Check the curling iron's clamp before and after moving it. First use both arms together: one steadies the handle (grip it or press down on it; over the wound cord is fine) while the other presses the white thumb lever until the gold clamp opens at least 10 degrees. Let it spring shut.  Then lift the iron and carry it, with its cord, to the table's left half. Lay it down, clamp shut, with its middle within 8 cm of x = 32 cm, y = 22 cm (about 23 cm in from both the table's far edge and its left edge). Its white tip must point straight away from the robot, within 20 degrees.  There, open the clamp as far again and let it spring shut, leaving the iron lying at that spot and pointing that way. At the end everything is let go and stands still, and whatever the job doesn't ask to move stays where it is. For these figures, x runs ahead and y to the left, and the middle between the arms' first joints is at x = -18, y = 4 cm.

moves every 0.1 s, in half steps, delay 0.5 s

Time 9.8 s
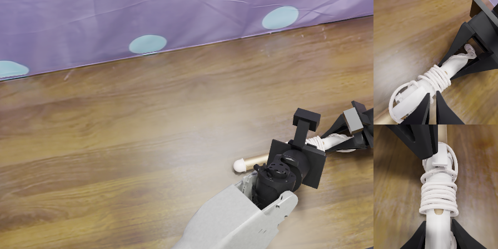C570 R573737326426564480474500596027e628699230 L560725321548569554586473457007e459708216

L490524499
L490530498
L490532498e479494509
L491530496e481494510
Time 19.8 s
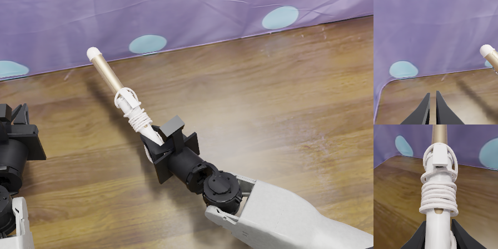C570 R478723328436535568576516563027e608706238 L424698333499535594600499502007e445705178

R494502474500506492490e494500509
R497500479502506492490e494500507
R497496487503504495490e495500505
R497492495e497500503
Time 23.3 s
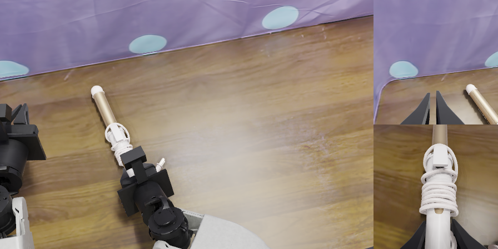C570 R469737315459560569589508545027e587710227 L424698333499535594600499502007e445705178

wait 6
R500500500500500500522
R500500500500500500522
R500500500500500500518
hold
hold
hold
hold
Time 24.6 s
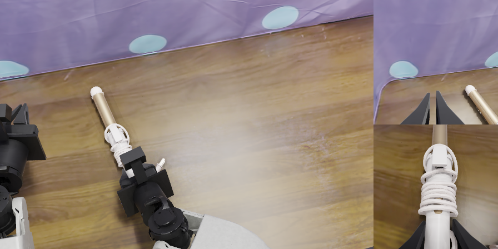C570 R469737314459560569589509546037e587710227 L424698333499535594600499502007e445705178

R501476502
R500450506
R497436514498498500500
R493436521498498501500
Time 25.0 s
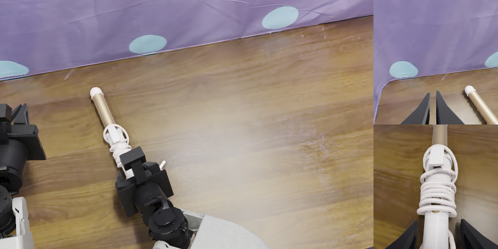C570 R469737314459560569589509546046e587710227 L424698333499535594600499502007e445705178

R487442528490488508500
R484450529482478514500e492498533
R491468529487482511500e499498535
R497484526493490504500
R490496508493488504500
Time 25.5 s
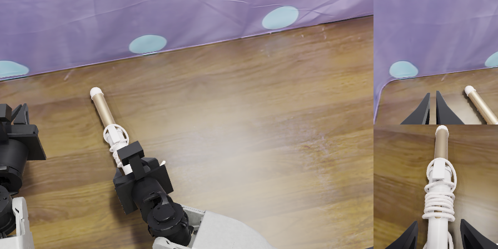C570 R468729315458561567588509547046e586710228 L424698333499535594600499502007e445705178

R493496513493490502500
R498500516493492502500
R500500516493494502500e525490554
R501498511e525492548
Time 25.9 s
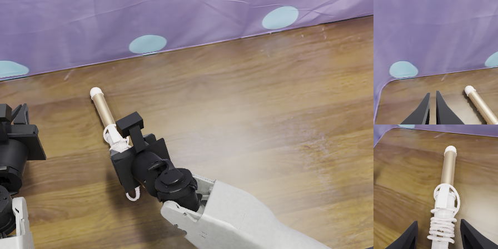C570 R466720321447563557581520555046e584710233 L424698333499535594600499502007e445705178

R508496517
R507498514
R499504498
R499504496
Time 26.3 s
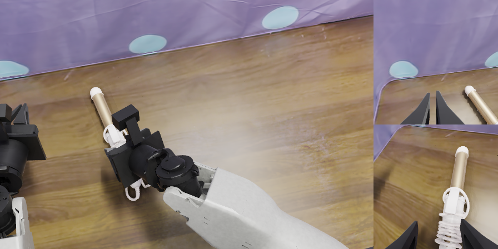C570 R463719321440564548576527559046e585710238 L424698333499535594600499502007e445705178

hold
hold
hold
hold
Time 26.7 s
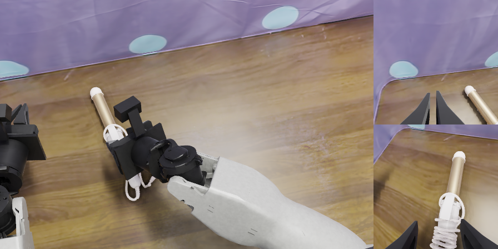C570 R464718324440564548576526560046e588709244 L424698333499535594600499502007e445705178

R496510509502500500461
R491520518502500500461
R488528522500498498476
R489522526e507490547
R492518523502500500505e513488547
R500518516
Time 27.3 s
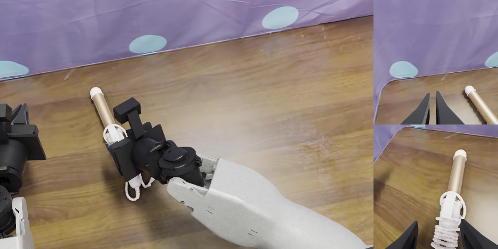C570 R464719324440564548576526560039e588709244 L424698333499535594600499502007e445705178

R511522515
R508528502
R506524500e515494512
R505518497e514494516
